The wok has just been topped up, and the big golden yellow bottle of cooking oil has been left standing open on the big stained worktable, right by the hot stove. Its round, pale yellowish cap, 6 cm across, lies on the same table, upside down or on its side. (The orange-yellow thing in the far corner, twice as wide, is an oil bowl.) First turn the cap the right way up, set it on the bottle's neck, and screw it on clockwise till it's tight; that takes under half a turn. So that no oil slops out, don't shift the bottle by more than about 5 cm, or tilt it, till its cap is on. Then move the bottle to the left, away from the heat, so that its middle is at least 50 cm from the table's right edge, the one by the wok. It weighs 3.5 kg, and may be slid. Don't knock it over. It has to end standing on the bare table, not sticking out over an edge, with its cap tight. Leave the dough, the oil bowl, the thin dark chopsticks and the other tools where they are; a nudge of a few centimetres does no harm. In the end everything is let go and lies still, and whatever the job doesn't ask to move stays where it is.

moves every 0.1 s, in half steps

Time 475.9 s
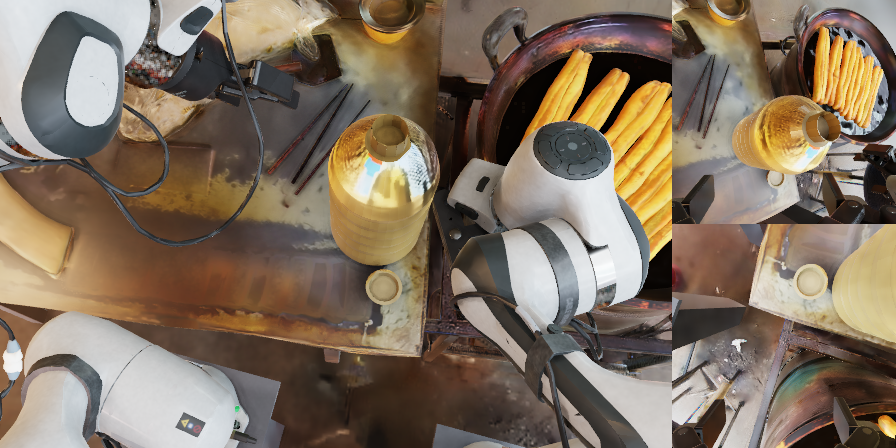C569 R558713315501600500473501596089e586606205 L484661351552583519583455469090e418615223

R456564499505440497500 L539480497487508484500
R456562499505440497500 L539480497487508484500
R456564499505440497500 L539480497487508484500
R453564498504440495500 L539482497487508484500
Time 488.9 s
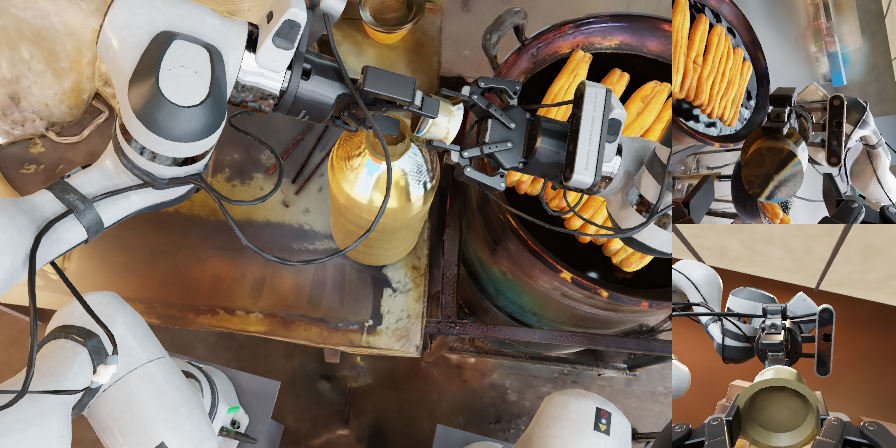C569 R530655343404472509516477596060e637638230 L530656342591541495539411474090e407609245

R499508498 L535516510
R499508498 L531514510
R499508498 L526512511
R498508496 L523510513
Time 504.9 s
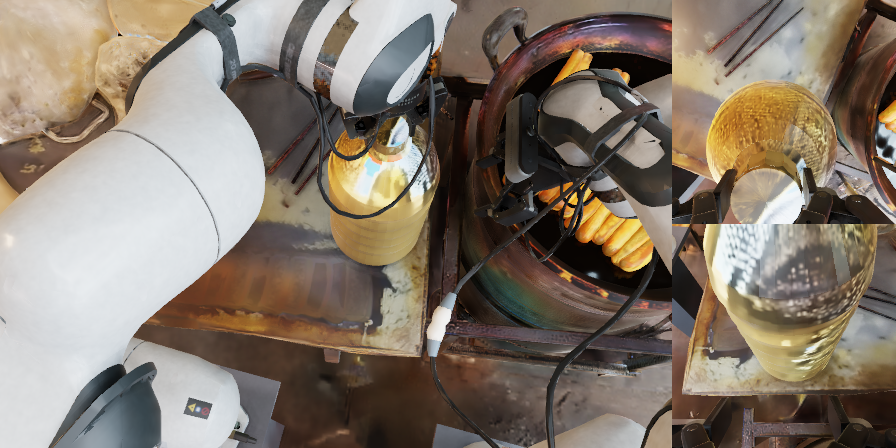C569 R557719348444583504509502600081e578598246 L522688355502600501597498525060e451597258

R494558565499482519500 L501522502498562505490
R492560564500482521500 L501522502498564505490
R492562564502482520500 L503522501498564505490
R490564560502482520500 L503522501498564505490
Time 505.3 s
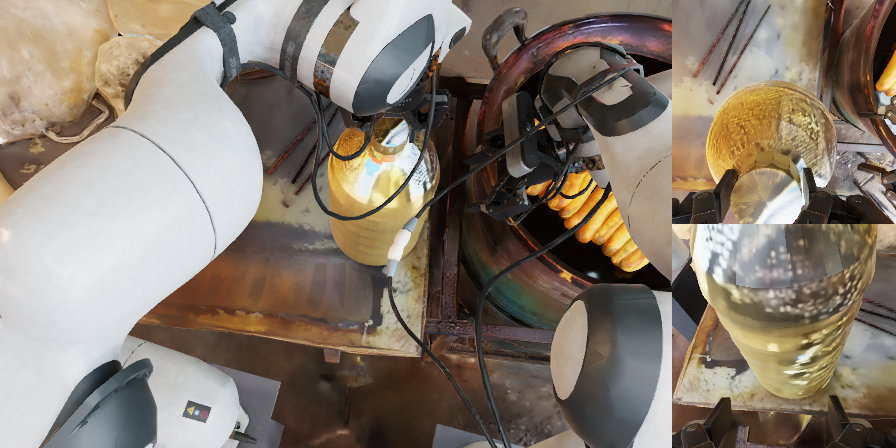C569 R555725352435576498501504600081e567601262 L522688355502600501600498495060e451597259

R489564554503482521500 L503522501498564505490
R481562549504482523500 L503522501498566505490
R477560545505484525500e475566616 L503522501498566505490
R471556539505484525500e485564602 L503522501500564504490
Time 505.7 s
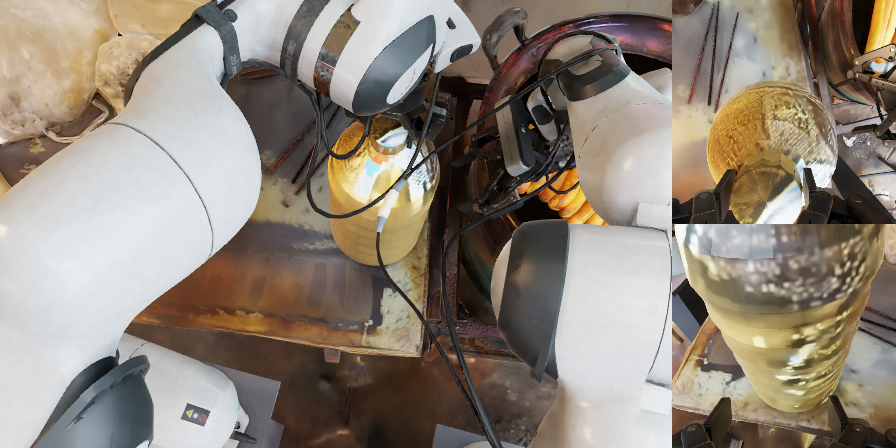C569 R551732354429570491492504600081e561608276 L522689354501600501594499466060e450597260

R468550533505486525500 L503522501499558503490
R472540531506490524500 L503522501499550503490
R475536530507492521500 L503522501499548503490
R479532528506494519500 L503522501500546504490
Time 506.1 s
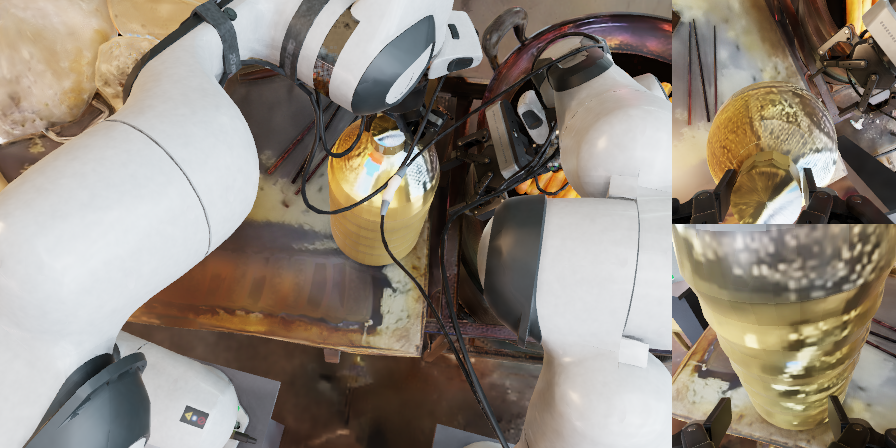C569 R547736354424564486485504599081e560612283 L522689354502600501584499446060e450597260

R480528527505496518500 L503522501500544504490
R486524528506498515500 L503522501500536504490
R492522527507498512500 L503522501500536504490
R495518528506500511500e513524532 L503520501500538504490
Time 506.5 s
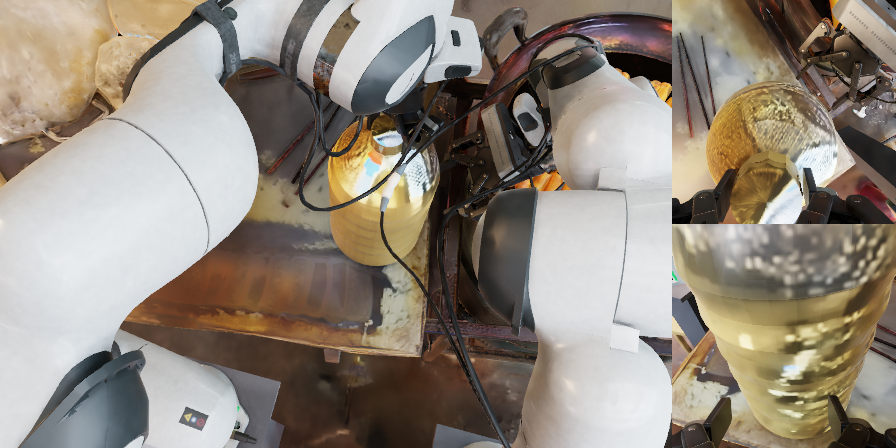C569 R545738354423561484483504598081e559614286 L522689354502600500576499434059e449597260

R497516529506500511500e515522528 L503514501500530504490
R499516528506502511500 L503508501500524504490
R503516526507502508500 L503502501500518504490
R501516522506502506500 L504502503500516504490
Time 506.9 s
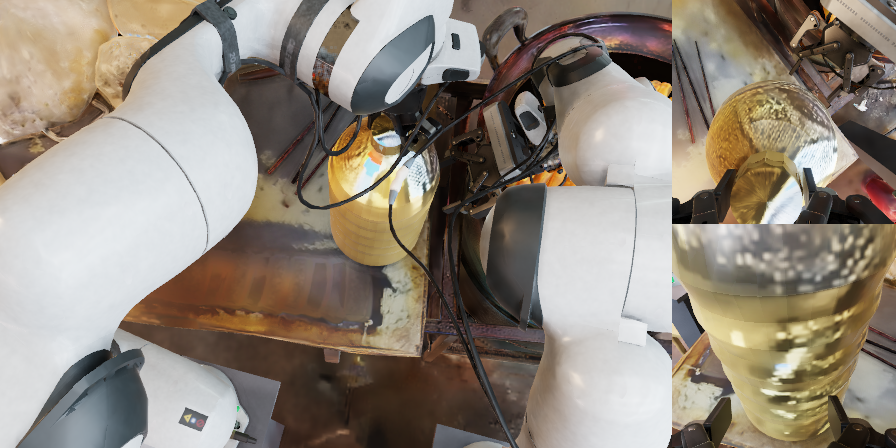C569 R546738356421560486484501599081e561615287 L522689354502600500572499430059e449597261

R499514514 L504502503500514504490
R495510507 L504502503500514504490
R495504503 L504502503500514504490
R496498502 L504502503500514504490
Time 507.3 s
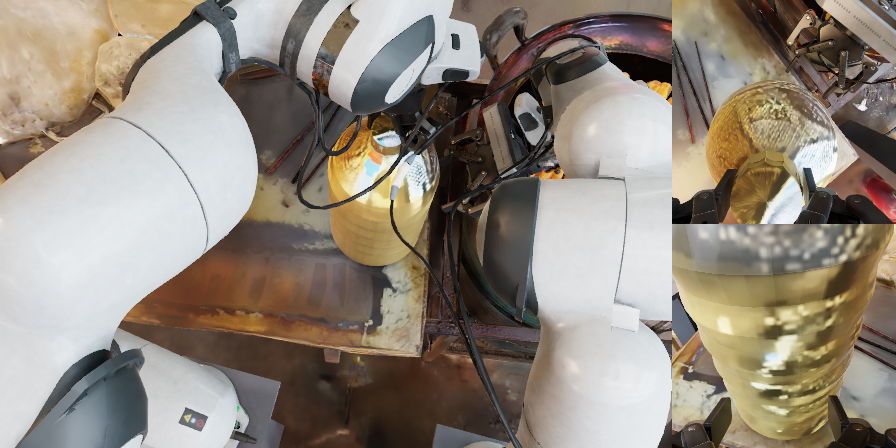C569 R545741358420559486483500599081e561617290 L522689354502600500571499430059e449597261

R499494498 L504502503500514504490
R501492497 L504502503500510504490
R501494497 L502502504501506502490
R501494497 L502502504
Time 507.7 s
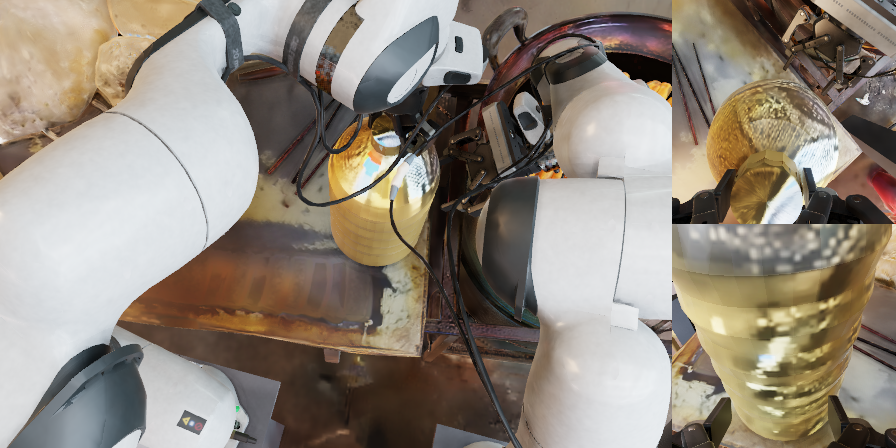C569 R545741358420559486483500599081e561617290 L522689354500600500568500427059e449597262

R501494497 L505500504
R501494497 L505500504
R501494497 L505500504
R501494497 L505500504
